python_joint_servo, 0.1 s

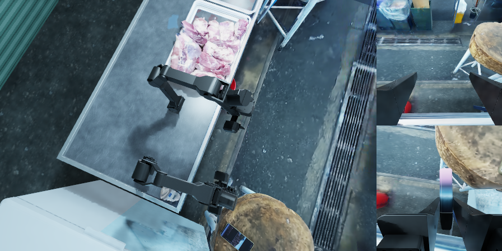R joints 3 97 76 -43 -2 -5, 405 -152 136, 43 7 -90, 16 -99 0, 17. L joints -1 72 81 -49 0 0, 355 183 310, 75 0 -66, -1 -100 0, 86. Camera 197 -86 1082, -8 18 -98, 92 39 0
right.servo_j([0.060, 1.699, 1.331, -0.758, -0.044, -0.086])
right.gripper.move(0.017)
left.servo_j([-0.016, 1.263, 1.407, -0.861, -0.004, 0.000])
left.gripper.move(0.086)

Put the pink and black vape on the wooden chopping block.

right.servo_j([-0.006, 1.930, 1.621, -0.805, -0.019, -0.044])
right.gripper.move(0.000)
